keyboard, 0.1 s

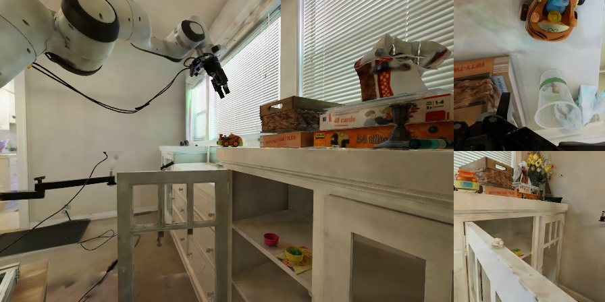R -5 -230 860, 42 90 15, -27 -3 96, 88. Camera 394, 0 3 100, 100 0 0

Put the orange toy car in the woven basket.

> a6 f11 w4 e1 j1 x1
